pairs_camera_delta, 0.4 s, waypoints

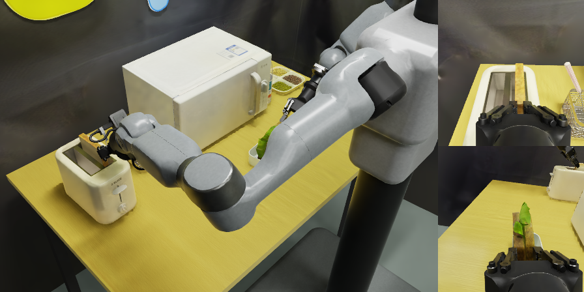R 211 -52 1488, -59 78 -18, -78 -50 38, 29. L -340 18 1285, -56 15 81, 68 -47 56, 12. Camera 1018, 0 -76 -64

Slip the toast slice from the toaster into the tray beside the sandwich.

R: grip=-29 | L: position x=+0 y=-33 z=-28 rotation rx=+0.0 ry=-0.1 rz=+0.0 grip=-12
